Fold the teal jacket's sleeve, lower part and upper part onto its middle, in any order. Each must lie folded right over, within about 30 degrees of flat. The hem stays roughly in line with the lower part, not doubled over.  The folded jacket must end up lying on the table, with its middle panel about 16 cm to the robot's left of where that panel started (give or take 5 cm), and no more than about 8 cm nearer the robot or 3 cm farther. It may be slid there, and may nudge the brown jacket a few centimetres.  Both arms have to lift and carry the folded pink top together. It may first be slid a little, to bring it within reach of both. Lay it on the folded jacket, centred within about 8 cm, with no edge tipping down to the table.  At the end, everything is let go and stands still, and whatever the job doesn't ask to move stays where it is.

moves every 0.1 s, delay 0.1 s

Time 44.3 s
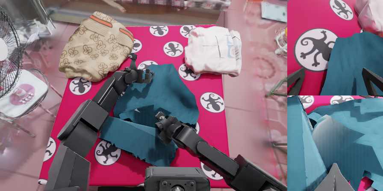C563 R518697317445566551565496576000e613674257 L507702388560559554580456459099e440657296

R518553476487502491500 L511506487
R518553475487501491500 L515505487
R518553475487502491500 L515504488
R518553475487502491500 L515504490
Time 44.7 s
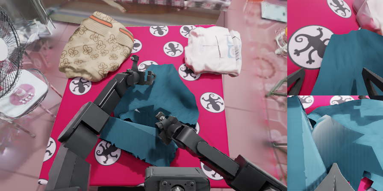C563 R518697317445566551565496576000e613673257 L510703386560559554580456459099e441659295

R518553475487502491500 L514504490
R518553475487502491500 L513505490
R518553475487502491500 L513505490
R518552475487502491500 L513505490
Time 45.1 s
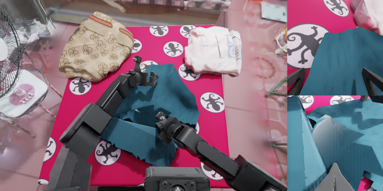C563 R518697317445566551565496576000e613673257 L512703385560559554580456459099e442660295

R518553475487502491500 L510504492
R518553475487501491500 L507504493
R518552475487502491500 L507504493
R518552475487502491500 L507504493
R517552475487502491500 L507504493
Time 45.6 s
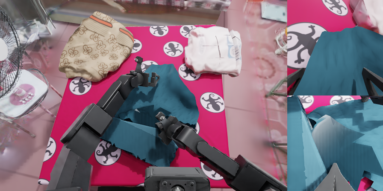C563 R518697317445566551565496576000e613673257 L513703384560559554580456459099e442660295

R517552475487502491500 L506504494
R518552475487501491500 L505504495
R517552475487501491500 L505504495
R518552476487502491500 L505503495
R517552476487502491500 L504503496
R517552476487502491500 L504503496
R517552475487502491500 L510500495
R517552476487502491500 L516498494
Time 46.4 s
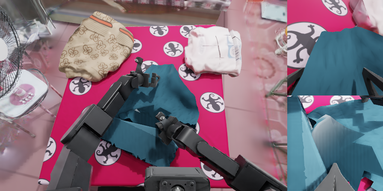C563 R518698317445567550565496576000e613673257 L514704384560559554580456460100e442661294

R517552475487502491500 L518492496
R517552476487502491500 L518485498499502498500
R517552476487501491500 L517480498500503498500
R517551476487502491500 L516475498501503497500
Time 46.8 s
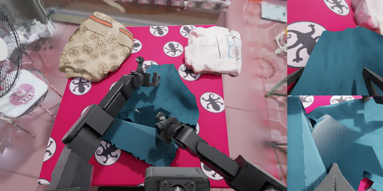C563 R518698317445567550565496576000e613674257 L514703384557562554582457463101e443661294

R517551477488502491500 L515465498502503497500
R517551477488502492500 L513457497503504497500
R517552478487502492500 L510448493504507496500
R518552479487502491500 L507444490503509496500
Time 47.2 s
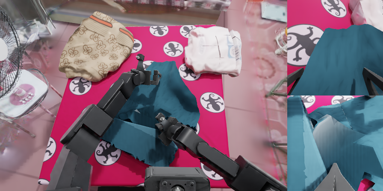C563 R518697316444566549564497577000e613674256 L514695382558562552581456462101e440660294

R519553481488503490500 L502441484504512497500
R521554482488504490500 L498440480504515497500
R522555484488504490500 L492441473504517497500
R523555486488504489500 L487443470504516498500e472491492
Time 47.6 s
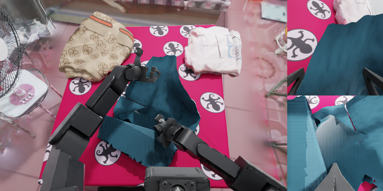C563 R516697314442566548562498578000e613674256 L512678373568561540572454448101e431657292

R524556488488505489500 L482449466504516499500e471493487
R525555489488505489500 L480453464504515497500
R524554489488505489500 L478468469503511499500
R523552488488505490500 L481477478504507499500
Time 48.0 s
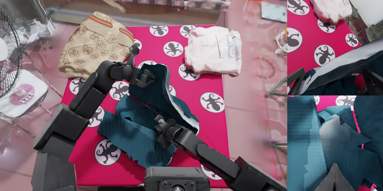C563 R517698314443567548563498578000e613674256 L506663356576561523557454432101e421654288

R522549488489504490500 L482483486502504499500
R522549488489504490500 L485484488502503499500
R522549488489504491500 L490486494503502499500
R522549488489504490500 L492488495502502499500
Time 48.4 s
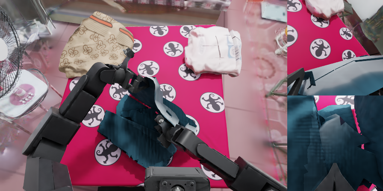C563 R517698314443567548563498578000e613674256 L503661351578560519553454428101e415653285

R522549488489504490500 L490489496501502500500
R522549488489504491500 L491489495
R522549488489504490500 L492488495502501499500
R522549488489504490500 L492489495502502499500
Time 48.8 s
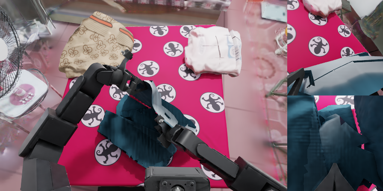C563 R517698314443567548563498578000e613674256 L501660348578560516551454427101e413652283

R522549488489504491500 L492489496502502499500
R522548488489504490500 L492489496e488490498
R522549488489504490500 L493490497502501499500e489489498
R522549488489504490500 L496491498
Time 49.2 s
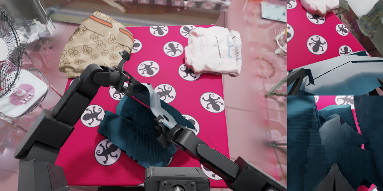C563 R517698314443567548563498578000e613674256 L499659346579560514549453426101e411651282

R522548488489504490500 L497492502
R522549487489504491500 L497493503
R522549488489504490500 L497493503
R522549488489504490500 L497493503
R522548488489504491500 L498493503
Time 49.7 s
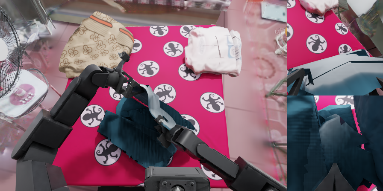C563 R517698314443567548563498578000e613674256 L499659345579560514548453426101e410650282

R522549488489504490500 L498493503
R522549488489504490500 L499496502
R521548488489504491500 L498499501
R522549488489504490500 L498500501
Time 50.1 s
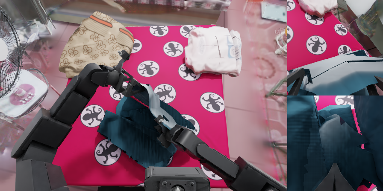C563 R517698314443567548563498578000e613674256 L499657345579559514548454425101e410649282

R522549488489504490500 L498500502
R522549488489504491500 L498501502
R522548488489504490500 L498501502
R522549488489504490500 L498501502
R522548488489504491500 L498501501
R522549488489504490500
R522549488489504490500 L485494502500499500460
R522549488489504490500 L473488502500499500460
R522548488489504490500 L468483503501499500460
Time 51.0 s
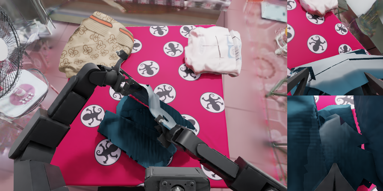C563 R517698314443567548563498578000e613674256 L494656345579560513548454425065e408647282

R522549487489504491500 L476483517494496501460
R522548488489504491500 L483486529487494502460
R522549488489504490500 L496492537485492501468e510476530
R522549488489504490500 L510501535484493501487e516477534
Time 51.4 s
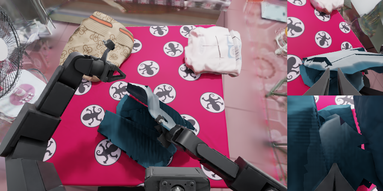C563 R517698314443567548563498578000e613674256 L486649354577563511554445436000e407641286

R522548488489504490500 L517514529483495504500
R522549487489504490500 L522516527482494502500
R522548488489504491500 L526521516482494501500
R521548487489504491500 L526524509483494501500e521491521
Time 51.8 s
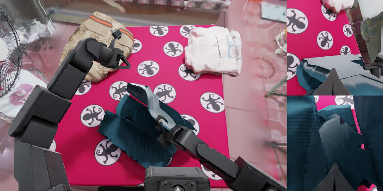C563 R517698314443567548563498578000e613674256 L493655364573569502562435456000e414635297

R522549488489504490500 L525528498483495502500e515492516
R522549488489504490500 L520529494484494505500
R522548488489504490500 L524527487483495502500
R522549488489504491500 L526528482483496502500
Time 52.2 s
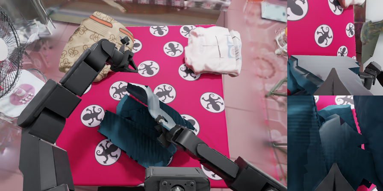C563 R517698314443567548563498578000e613674256 L500664363570571493568430478000e419633301

R522549488489504491500 L512518474489498501500e498503497
R522549488489504490500 L498507464495501499500e479500486
R522549488489504490500 L488501469
R522548488489504490500 L490501474
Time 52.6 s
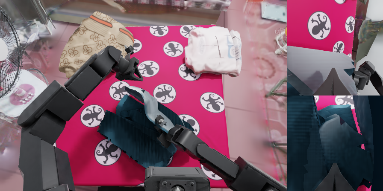C563 R517698314443567548563498578000e613674256 L502666355570571488569429486000e419633301

R522548488489504490500 L496502474
R516535491492503493500 L498502475
R510522493494502495500 L495502480500500499500e486497489
R504509496496501497500 L495502485500498500500e487495491
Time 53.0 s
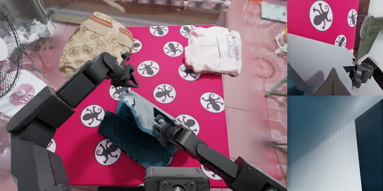C563 R517698314443567548563498578000e613674256 L498666347571570489568428487000e412633296

R498496499499500500500 L494504485
R508488493500503501500 L500501487501500500500
R518480486501507501500 L501502488
R523475477501507502500 L499503487500500500500
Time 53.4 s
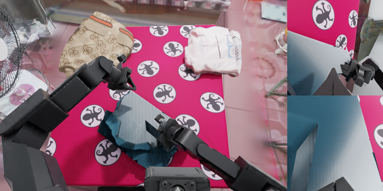C563 R521696313448569550567496575000e614673255 L496666344569572491571431486000e408632293

R511480481500503503500 L500505491
R511478485502504503500 L499507485500499500500
R520477484503507503500 L498510481501497501500
R525475475502507504500 L497511474501497501500
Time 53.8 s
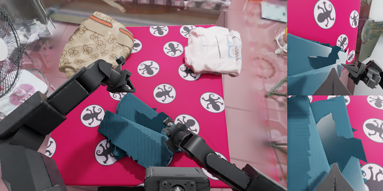C563 R528690307451567555572496569000e619672248 L495668340568573495573432488000e406632291

R515483482501504503500e510498474 L500505483
R513481484501504503500e508498475 L500507481501499500500
R521479484502507503500 L497512478503495502500
R525475477502507503500 L495518468503495503500
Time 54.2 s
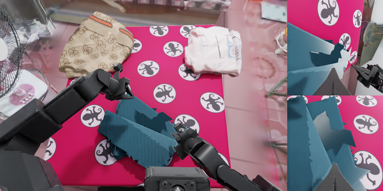C563 R536684301455566560578496563000e624670239 L493671335566575502575435490000e403634286

R517483484501504502500 L500510476
R517481491502504503500 L502510479502498500500
R526479496502507503500 L499516481504494501500
R533478493501508502500 L498524470502495502500
